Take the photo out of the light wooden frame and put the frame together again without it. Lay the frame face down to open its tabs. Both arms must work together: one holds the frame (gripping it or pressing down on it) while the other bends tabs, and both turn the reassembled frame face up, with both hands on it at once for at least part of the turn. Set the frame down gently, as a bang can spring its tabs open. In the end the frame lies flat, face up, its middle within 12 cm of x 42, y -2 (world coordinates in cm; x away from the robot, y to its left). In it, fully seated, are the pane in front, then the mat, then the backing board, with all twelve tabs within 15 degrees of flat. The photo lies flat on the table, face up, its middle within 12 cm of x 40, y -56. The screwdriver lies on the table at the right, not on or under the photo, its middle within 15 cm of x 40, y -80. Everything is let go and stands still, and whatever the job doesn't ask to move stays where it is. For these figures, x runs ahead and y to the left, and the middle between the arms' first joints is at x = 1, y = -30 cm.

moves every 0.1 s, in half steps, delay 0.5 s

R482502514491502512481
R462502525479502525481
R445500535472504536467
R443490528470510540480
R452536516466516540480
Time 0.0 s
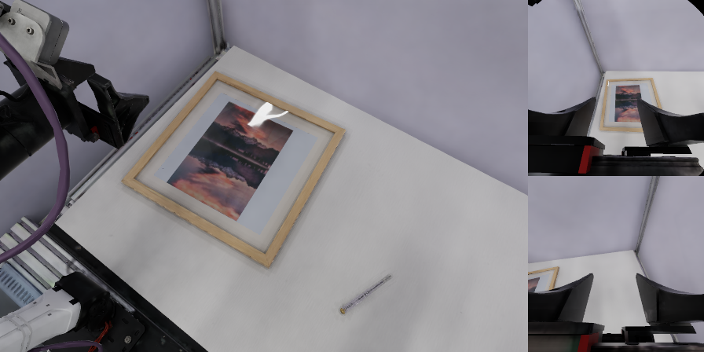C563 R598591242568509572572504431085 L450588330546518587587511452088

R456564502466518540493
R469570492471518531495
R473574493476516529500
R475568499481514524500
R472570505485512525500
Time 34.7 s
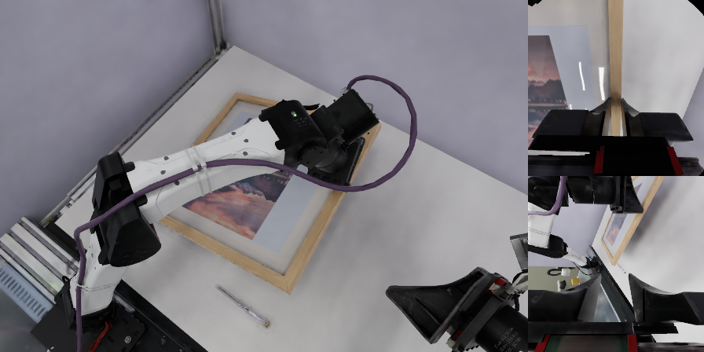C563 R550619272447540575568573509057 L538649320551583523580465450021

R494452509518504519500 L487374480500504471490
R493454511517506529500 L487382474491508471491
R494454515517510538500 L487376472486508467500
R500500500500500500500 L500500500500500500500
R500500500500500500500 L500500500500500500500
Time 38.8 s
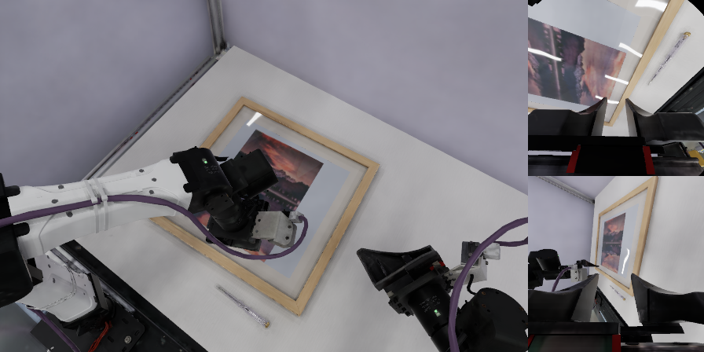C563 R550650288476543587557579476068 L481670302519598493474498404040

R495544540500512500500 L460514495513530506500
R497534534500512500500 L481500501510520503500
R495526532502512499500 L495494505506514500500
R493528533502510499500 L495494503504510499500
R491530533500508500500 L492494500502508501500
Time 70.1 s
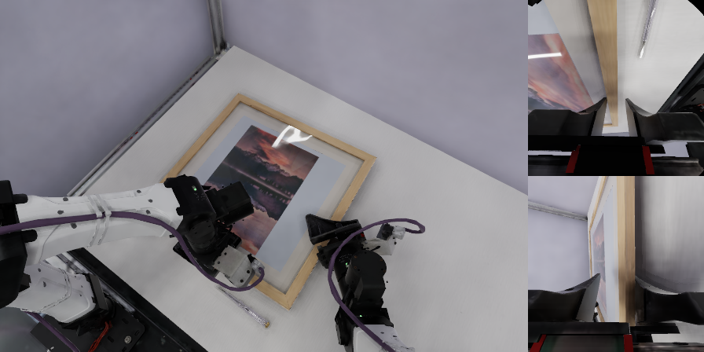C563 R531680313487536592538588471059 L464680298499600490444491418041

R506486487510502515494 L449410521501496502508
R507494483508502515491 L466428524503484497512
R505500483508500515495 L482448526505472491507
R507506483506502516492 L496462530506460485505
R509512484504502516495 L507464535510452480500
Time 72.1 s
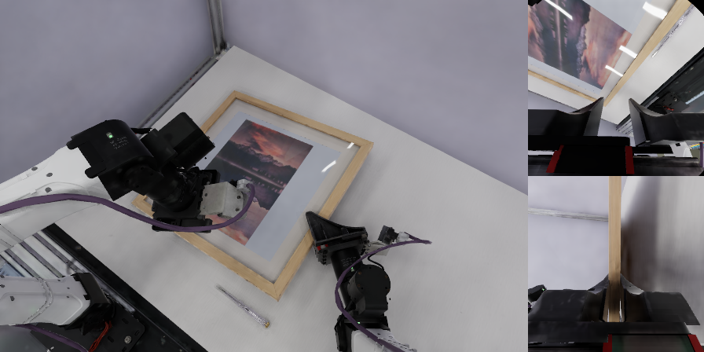C563 R528670314480512597513599490017 L463651307525597504493506400055

R508516500495502496490 L514476531509488488500
R508514500495502496490 L511480528509490490500
R504514501495502496490 L507490519506494493500
R502514501 L502496509
R504514501
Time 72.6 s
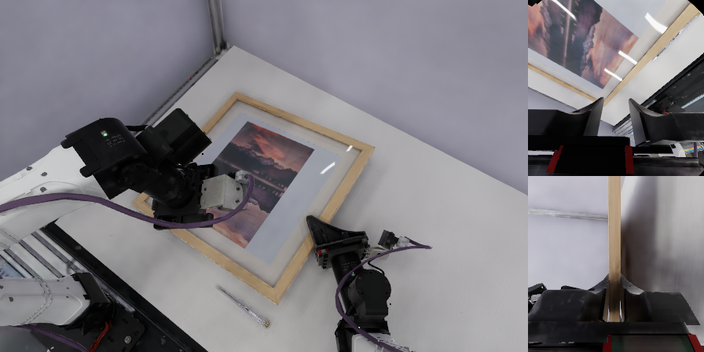C563 R528671312480513597513599490017 L463650308527596505498506400055

R502512501
R502512501
R502510501
R502508501
R502506501
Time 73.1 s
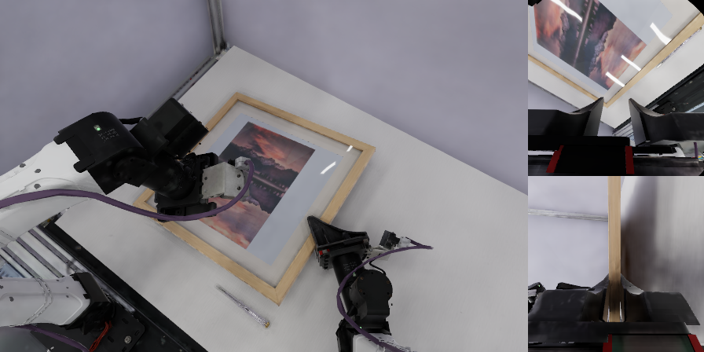C563 R529671312480513597513599489017 L465648311531594510503510401055

R502504501
hold
hold
hold
hold
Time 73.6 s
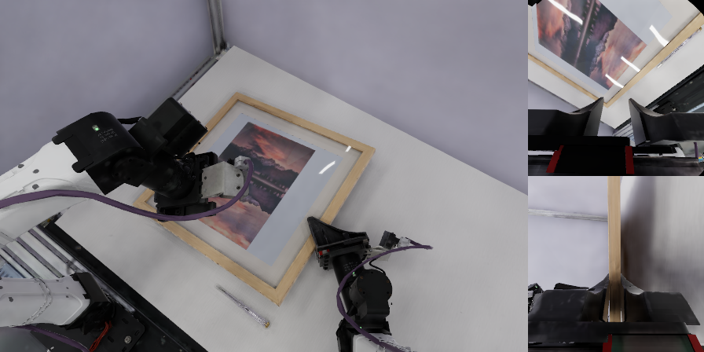C563 R529672312480515597514598488017 L465648311532594510503510401055

hold
R505488497499500498490 L504490507500488494500
R510476494497500495490 L512478518500474485500
R522456489494500490490 L518464524501462475500
R529436483491500487490 L527454530503456468500
R542420476490500483490 L535446530502454463500
R549416472488500482490 L540444530498454460500
R551418466488498482490 L545442531497454458500
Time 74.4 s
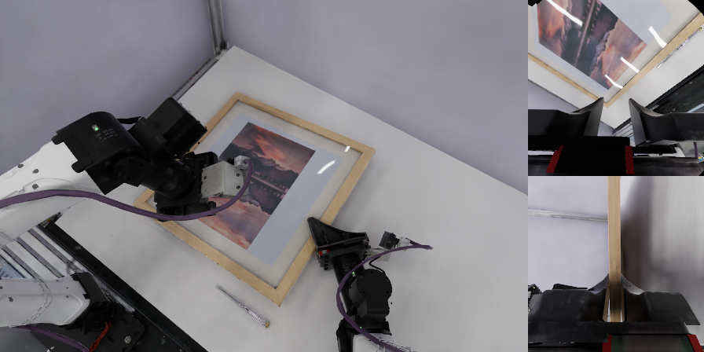C563 R529673312481517597515598486017 L465647312532594512509509401055

R551420466488496482490 L546442529495454457500
R549420466488494482490 L550438528494456455500
R548418468490494483490 L552432529492458452500
R546416467490494483490 L557428528491460450500
R549416466490494483490 L559426528489462449500
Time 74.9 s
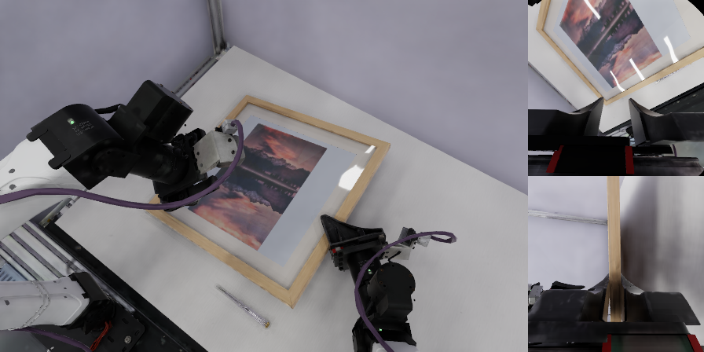C563 R539661308485526595525594479017 L468639317544587524537507407055

R549416466490494483490 L565424526488464447500
R549416464490494483490 L568420525486466446500
R550416460490494485490 L575420523484468446500
R549416457492494485490 L579420522482470445500
R550416455492494485490 L588422520477474446500
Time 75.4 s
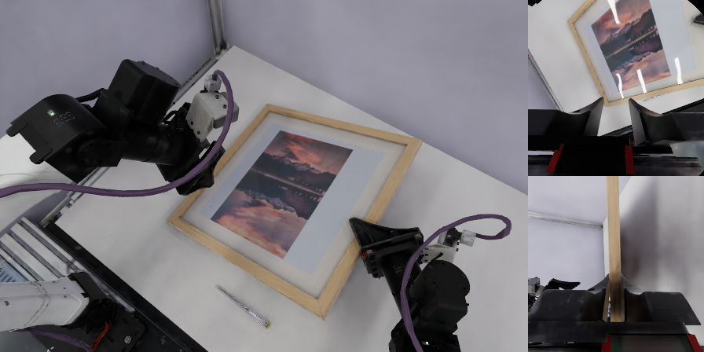C563 R549651303487534593534590472018 L475631321554578532558493418055

R548416455492494485490 L593426517475478446500
R544414452490494485490 L601424511474482445500
R542412451490494483490 L605422502472486445500
R541408449488494482490 L611418495470492444500
R539408448488494482490 L614416492467494445500
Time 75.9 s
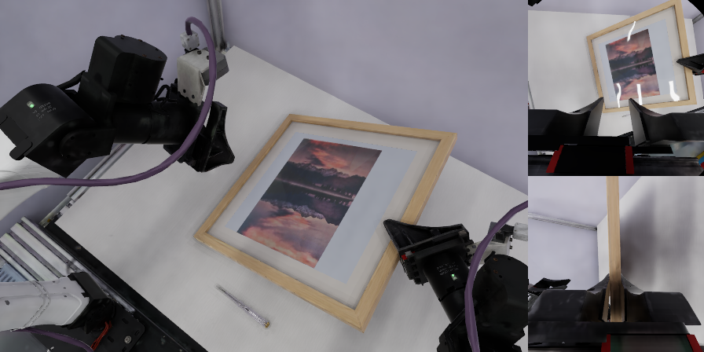C563 R562639298491542590544583466018 L484618324567563540568469434055

R534408451487494480490 L616418486465496447500
R529412456485494479490 L617420480462500448500
R517420467485496479490 L618424472462502448500
R510428478487496480490 L616424470460504450500
R499442487490496485490 L609430466461506454500
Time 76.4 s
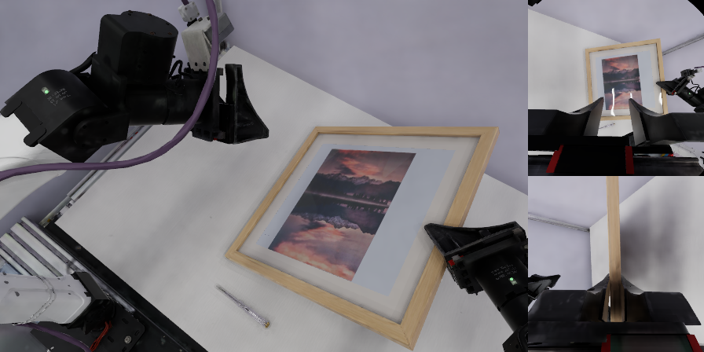C563 R573627292496550586555574460018 L500606325578549539563441449055

R491452494492498490490 L598436467465508459500
R486462498496498493490 L583444471470508465500
R485470500 L563456476478506473500
R485476500 L554462477484506477500
R487480501 L549466478487506480500
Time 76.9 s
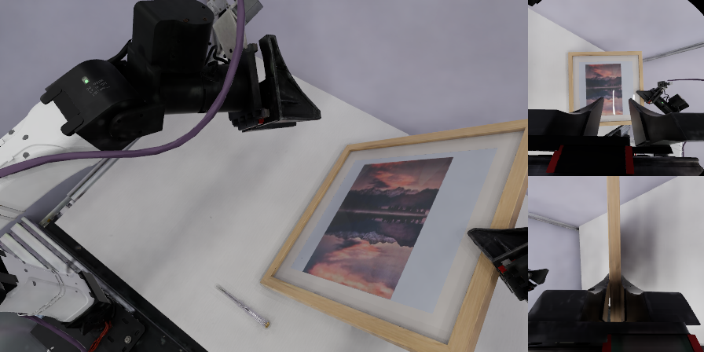C563 R580613286503560580566559454017 L520594320589534530543415469055

R487482501 L548468478488508482500
R487482503 L545472479490508483500
R487482503 L543476481492508485500
R489482503 L538480481494508486500
R491484504 L538480481494508486500
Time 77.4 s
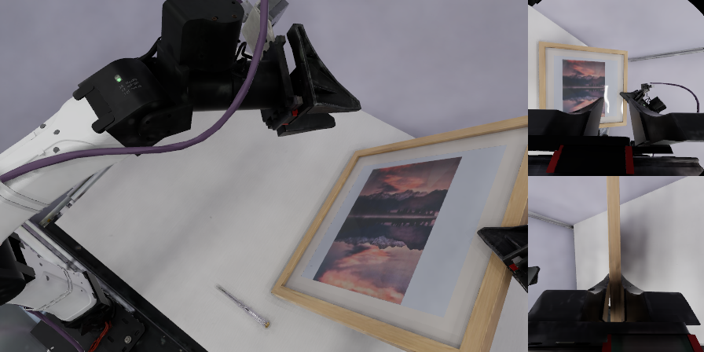C563 R580611285505562579568555453017 L528588317593527525533408480055

R493486504 L538480481494508486500
R495488505 L536482483495506488500
R496490505 L531484486498506491500
R496490505 L526486487500506492500
R496490505 L524488490502506492500
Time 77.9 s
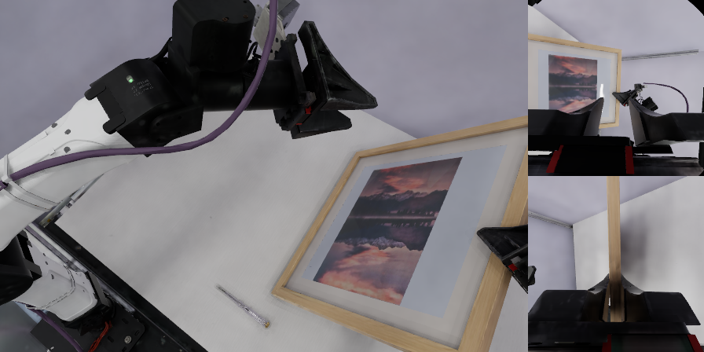C563 R580610285505562578569554452017 L531586316594525523528405485055

R498490506 L524492490502506494500
R498490506 L522490489502506492500
R496490505 L519492491502504494500
R496490505 L512494493
R498490506 L505496497
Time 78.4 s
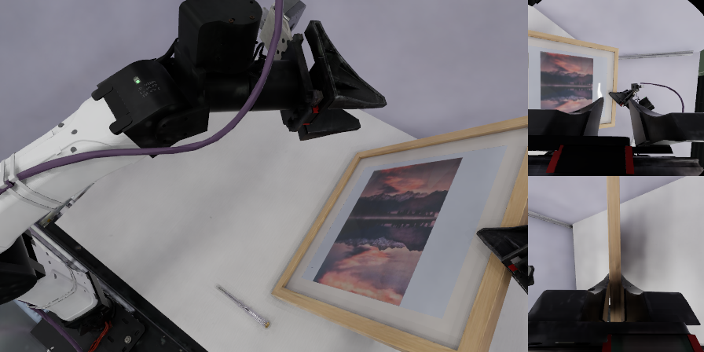C563 R579610285505562578569554452017 L533585315595523521526404488055

R499492504
R501492504
R501492504
R501492504
R501492504
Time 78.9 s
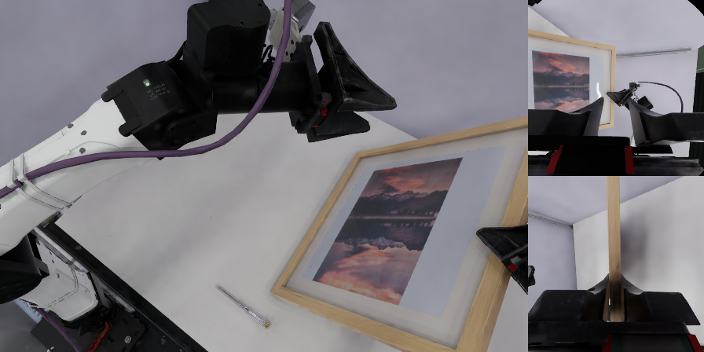C563 R579610285505562578568555452017 L536584313596520519523404486055

R503494505
R503494503
R503494503
R503494503
R503494503
R501494502
R501494502
R501496502
R502496501
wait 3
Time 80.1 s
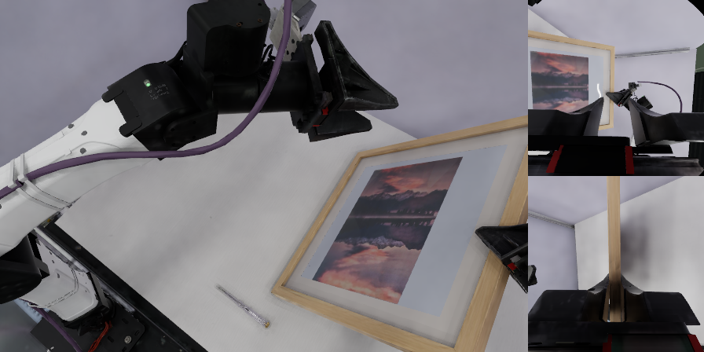C563 R579609285504562579568556452017 L536583313596520520522404486055

hold
R490494506497500495490 L504504507
R482486512496500493490 L509506513
R469480521493500488490 L512508516
R459482522487500486490 L516508519
R452484522483502485490 L514506518
R453486520483502485490 L513502520
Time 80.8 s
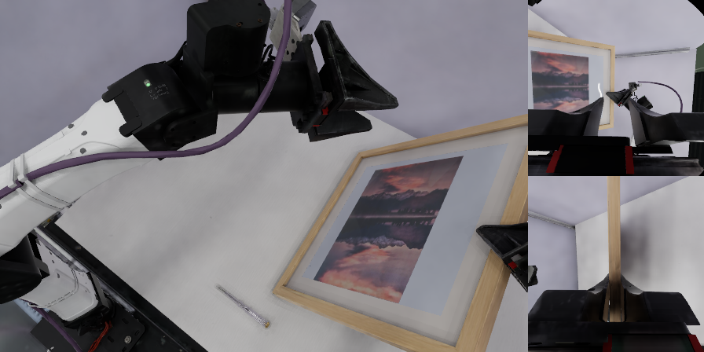C563 R579609286504561579568556453017 L536583313596520520523404486055

R458488516485504488516 L511498520
R466492509486506492516 L511498522
R469490508492510498530 L512496524
R466516501486510505517 L512498526
R459548507480510513521 L512496526
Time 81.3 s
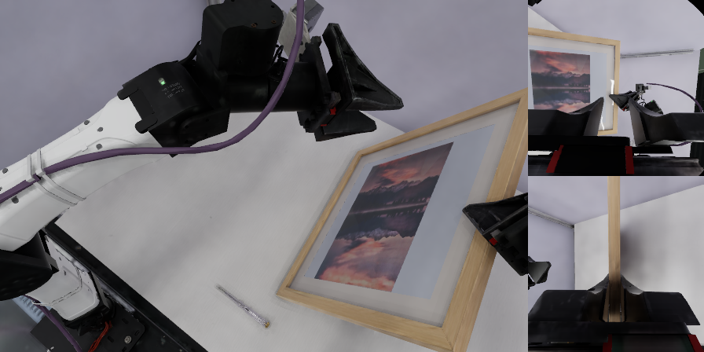C563 R570602293508563578575547454017 L539586315596522519524404487055

R454556516481508518511 L510496524
R451554522483508522508 L510494524
R450554524487508523500 L513492522504502495500
R457558521487506525500 L512492524504502495500
R463562521487506525500 L512494524504502495500
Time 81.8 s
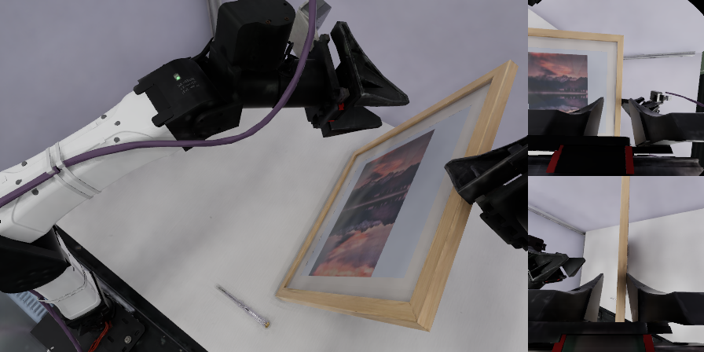C563 R563588298510552585575552459050 L541588318596522519525404488055

R468560512487504525500 L512496526504502495500
R470550504489502526500 L512494526504502495500
R467542499493500527500 L507490521504502495500
R466540497493498527500 L503486513505502495500
R468542495493496527500 L498486508505502495500
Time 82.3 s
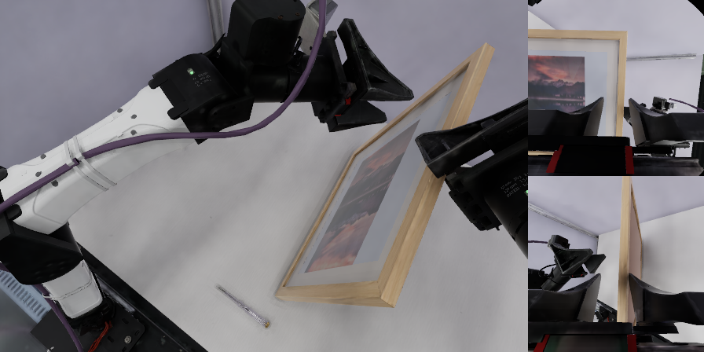C563 R554586304505546589567564463058 L544589321595523519525404489055

R470544496493496527500 L498484506505502495500
R472546495493494527500 L498488506505502495500
R477548494493496527500 L498488506505502495500
R481548493493496527500 L498490506504502495500
R486550492493496527500 L498492506
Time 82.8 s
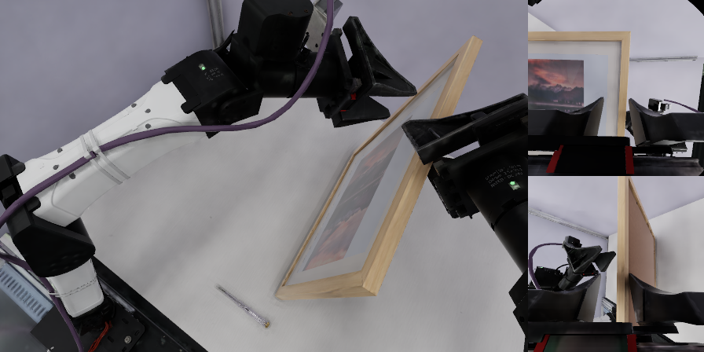C563 R550586308498539592555577468058 L546590324596523519525404489055

R490550491493496527500 L499494504
R496552491491496526500
R503552490489498524500
R505552491490498522500
R505554489487500517500
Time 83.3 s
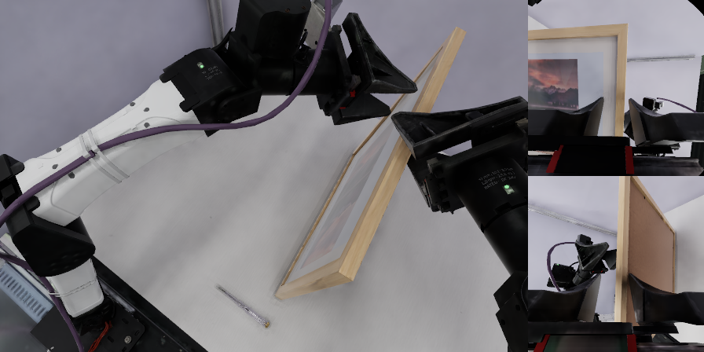C563 R546585309490531595545586477058 L546589325596521519523403488055

R505556489486500515500 L500504500
R505558489483502510500 L500504500
R505562489481502507500 L500504500
R505562489480502505500 L500504500
R505562489479502502500
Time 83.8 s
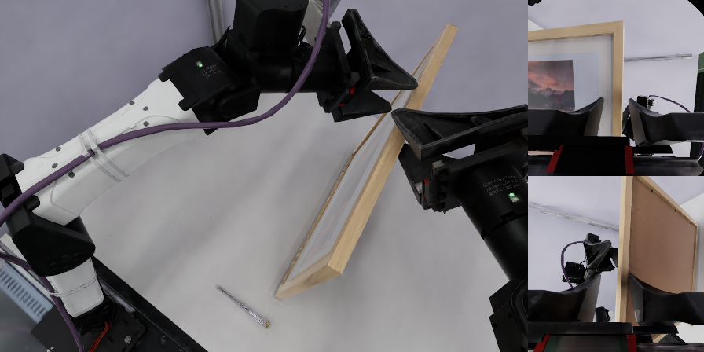C563 R545584310483521596532594486058 L546588325596519518522403487055

R506558491479502502500 L500504500
R505552495481502501500
R504546495481502501500 L500504500
R501536496485502500500
R501522496490502499500
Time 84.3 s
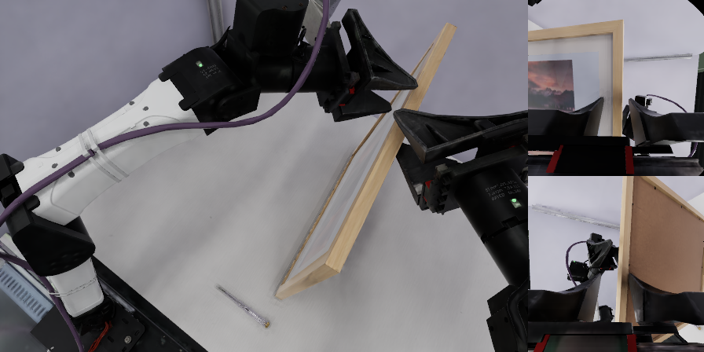C563 R545585309482519596529595486058 L546588325596519518522403487055

R502512501
R502504501
hold
R501498502
R501496502
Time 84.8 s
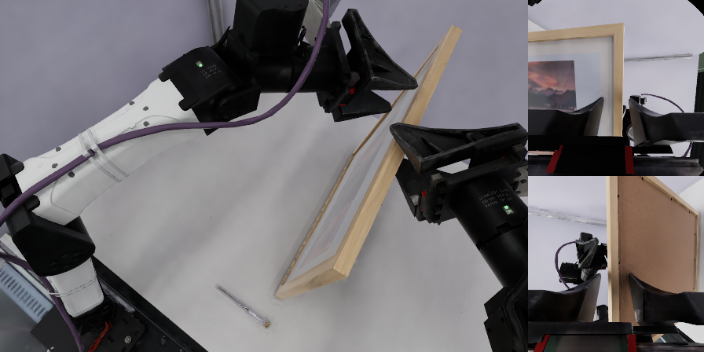C563 R545591308482527595528594479058 L546588325596519518522403487055

R501494502
R501496502
R499496502
R499494502
R499494502
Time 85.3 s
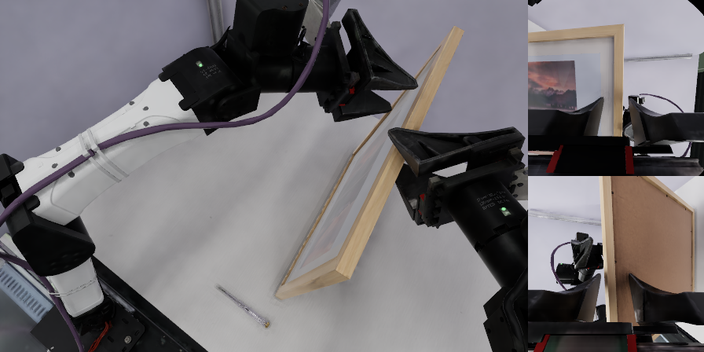C563 R545592307482529594528593477058 L546588325596519518522403487055

R501494502
R499494502
R499494502
R499494502
R501494502
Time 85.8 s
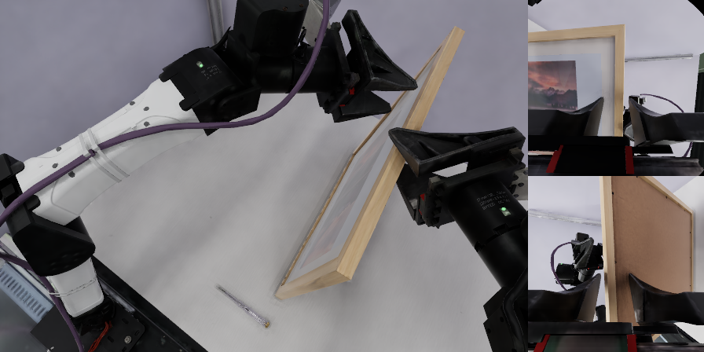C563 R546592308483529594528593477058 L546589325596520518522403487055

R501494502
R499494502504498501500 L507500496502498501500
R499494502 L515498492502496501500
R499494502 L522498487
L529498483
R495498503 L528496481
R491500504 L521490485
R485500508 L505480495
R480500513 L493474502
R469500521501498502500 L481474509
R459500528 L471474515
R455508535500500506500 L457474521
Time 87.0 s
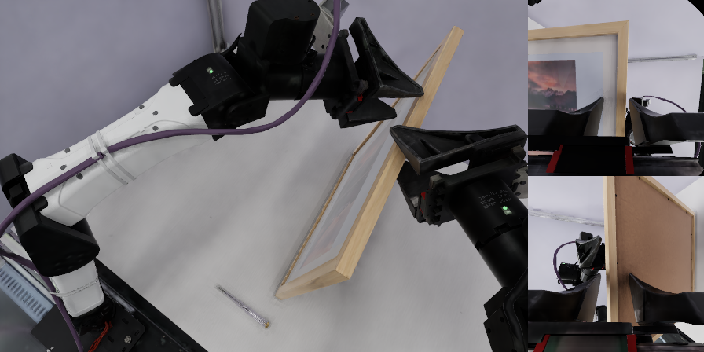C563 R546591308483527595529593479058 L549591323596522519524404487055

R455510537498500508500 L446472525
R454512539499502510500 L441472519
R456510540499504510500 L437466512501504496500
R458510538499504510500 L436466507503506497500
R460510539499506510500 L436466507503506497500
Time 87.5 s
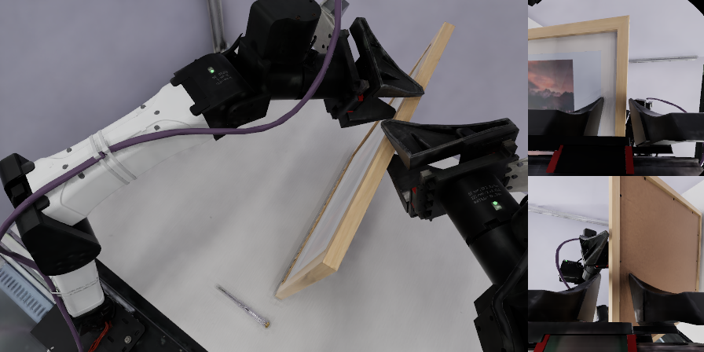C563 R540589311481524595530594482058 L546592327595522521525404488055

R463512538500506508500 L438470506503506497500
R463514538498506508500 L440472506503506497500
R468514535498506508500 L441476505503506497500
R472512534498506508500 L441478505503506497500
R480514528496506505500 L443480503503506497500
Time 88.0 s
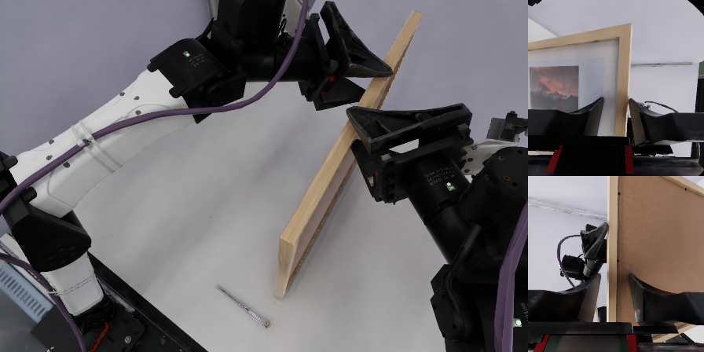C563 R531589316479522595527595484058 L537591334595522522525404489055

R483512522496504505500 L444478501504508495500
R494512513496504505500 L449476498504508495500
R501514504496504505500 L451476499506508493500
R510514494495504503500 L458474493506508493500
R516516486495504503500 L466472489506508493500
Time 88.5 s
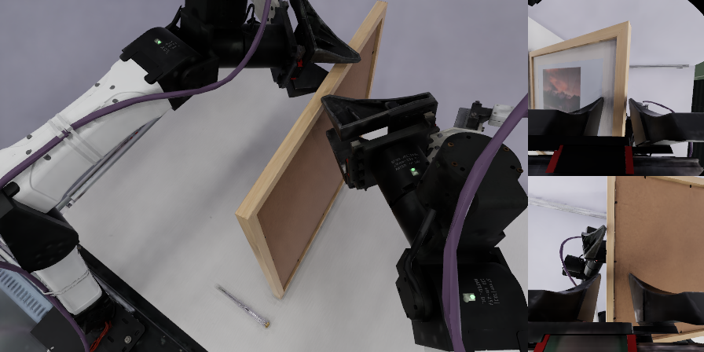C563 R525590320479521596526595485058 L527592341595523523526404490055

R519520482493504502500 L478468482508510492500
R519516476495502505500 L485466477508510492500
R521504475 L488464474508510492500
R522498473 L490464475506508493500
R516496471 L490464476506508493500
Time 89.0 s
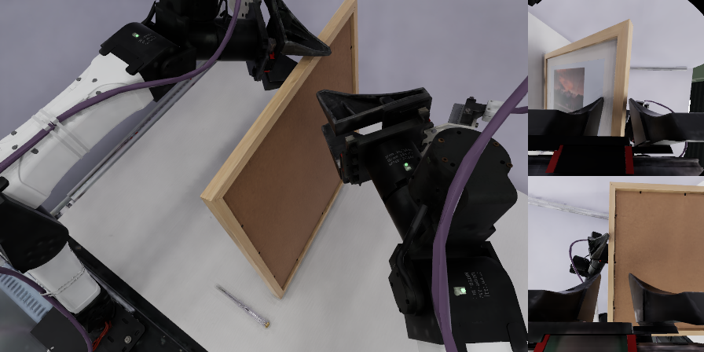C563 R524590321479520596525596486058 L520594345594524524526404492055

R512500472 L488464476506508493500
R512504472 L488464476506508493500
R508506479 L488464476506508493500
R505506483 L490464476506506493500
R501506488 L490464475506506493500
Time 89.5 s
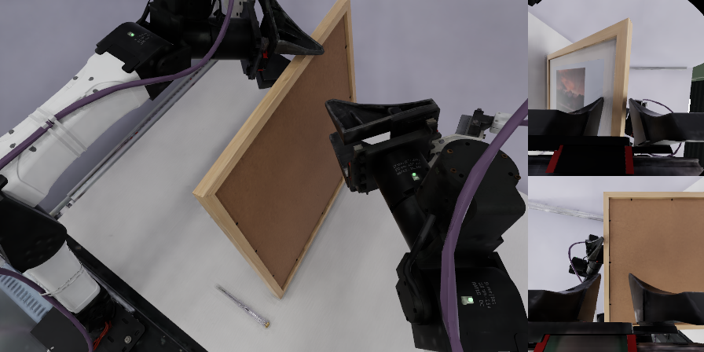C563 R528591318481521596525596484058 L519595346595523523526404491055

R499508487 L492464475506506493500
R501508488 L492464475504506493500
R501508488 L492466477504506493500
R501506490 L495470482504506495500
R502502492 L497482489
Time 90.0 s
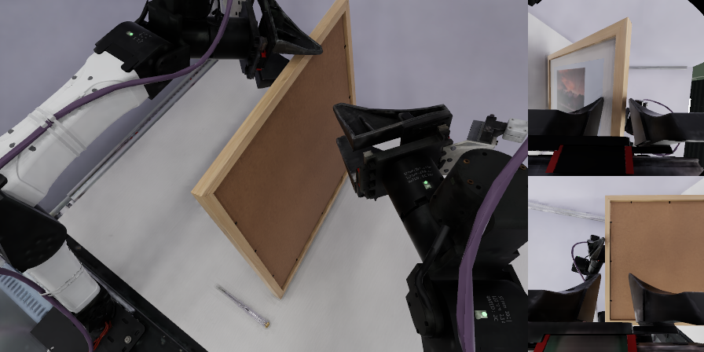C563 R529591316481521596525596484058 L518595346595523522526404490055

R499500496 L501494498
L503500503
R500506500 L503500505
R500506500 L503500505
R500506500 L503500505
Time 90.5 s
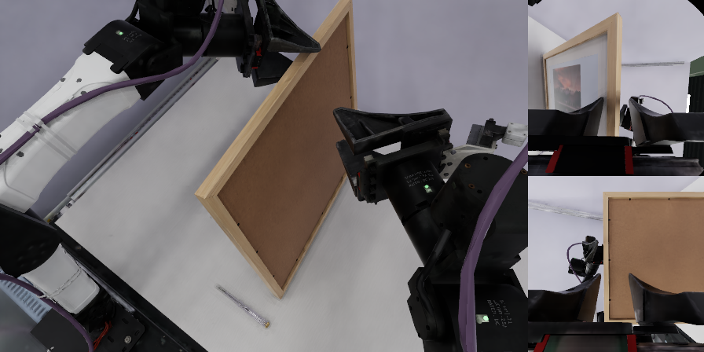C563 R529591315480521596524596484058 L517590342596520520523404487055

R500504500 L503500505
L503500505
L503500505
L503504505
L502508507
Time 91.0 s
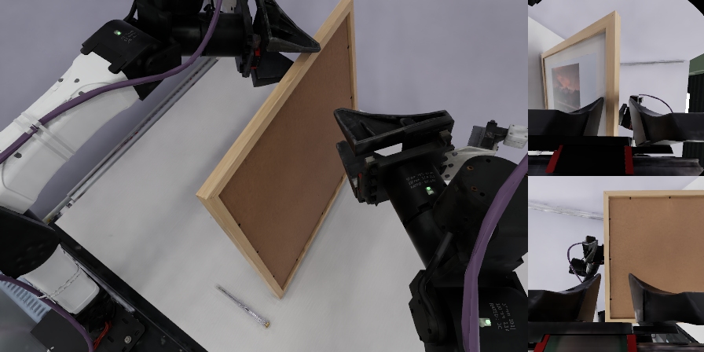C563 R529591315480521596523596484058 L517590342596520520523403487055

L502510507
L502510507
L502510507
L503510505
L501508504
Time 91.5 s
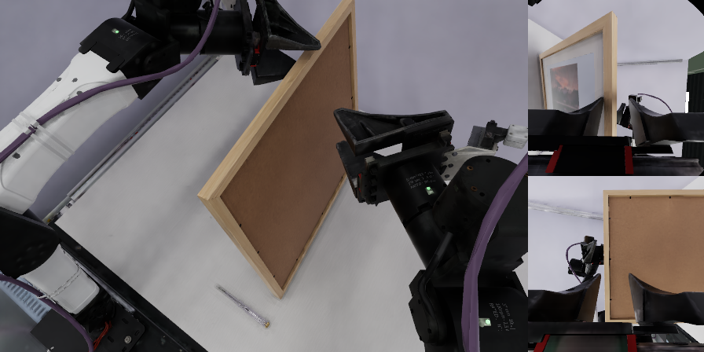C563 R529591315480521596523596484058 L517589342596519519522403486055

L501506504
L501506502
L499504502
L499504502
hold
R516518496492504492482 L501502498501496502500
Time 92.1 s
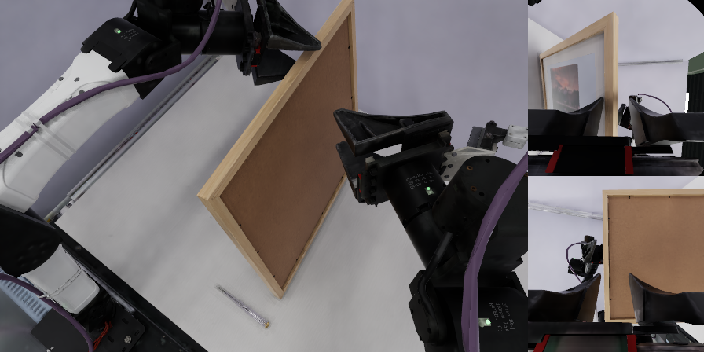C563 R529592315480522596523596483058 L517590343596519519522403487055

R531536492486506484482 L502500494503494505500
R547554486480508476487 L504502493506496510500
R559560483477508469500 L502504492508496515500
R561564475475506464500 L504504486513500520500
R560564471473506463500 L506506485516500523500
R559562466471504463500 L507508483520502526500
R559558464471504463500 L504512485520500526500
R561554461473502463500 L502514486521500529500
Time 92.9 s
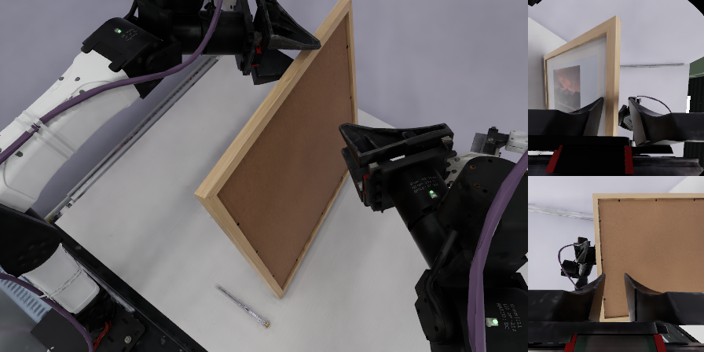C563 R534598313483531594528593475040 L517590344595522523526404488055

R561550461473500463500 L500516485521498529500
R561548459472498465500 L500518485521498529500
R560546456470496465500 L499520487521498529500
R560546456470496467500 L497520487519500528500
R558548456467494468500 L497522489519500530500
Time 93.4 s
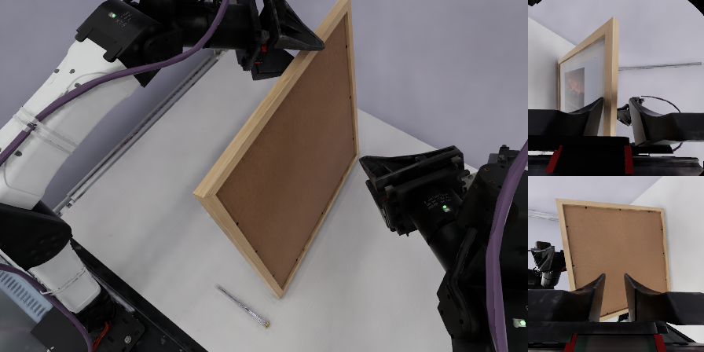C563 R544611307492550586543580457040 L517590344591531527537410480055

R556554455465492470500 L494524490519500530500
R556560455462492471500 L492526490521500531500
R555566457460490472500 L489528493521500531494
R556572455455488473500 L487528494521500531494
R556570453455488475500 L483528495519502530492
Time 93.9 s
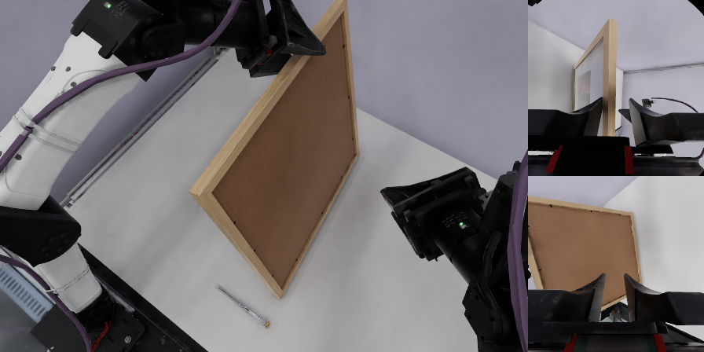C563 R554619299500565576555564446040 L517591344585540535550419471055

R555566451454486477500 L480526499519502530495
R552560448456484480500 L478526498519502528493
R550558445455484482500 L480524499519504528495
R549556443455482483500 L480522499519506528490
R547554440454482485500 L478522498517506528493
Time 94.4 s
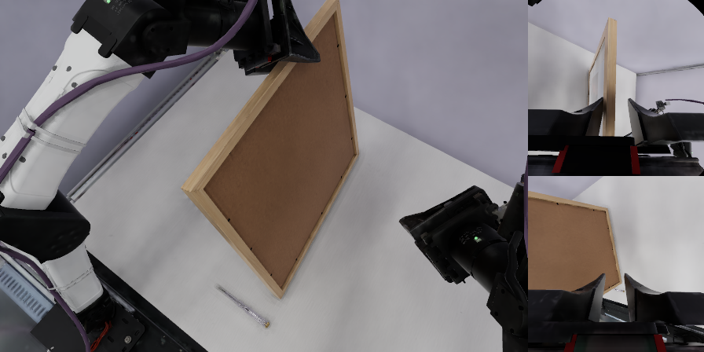C563 R563627290506578562565544438040 L514595346577548542563431464049

R545552440454480487500 L478520498516506525487
R543548441453480489500 L478518498515508523491
R533538455463482492500 L485512494510508515494
R529534456464484494500 L487512494509508513487
R526530457466484495500 L487510494506506510487
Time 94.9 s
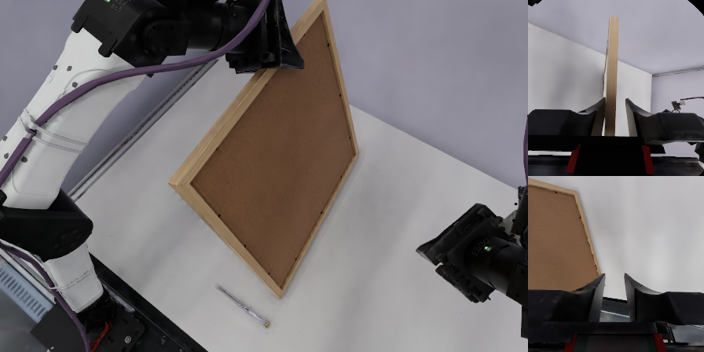C563 R572634281509589544572525435040 L509599349568555548573445459037

R526526459468486495500 L485510494504506509491
R524526465472488496500 L488506492504506507500
R519524468474488497500 L488506491503506505482
R517522469476490498500 L488506491503504505482
R518520474478490498500 L488504491501504504484
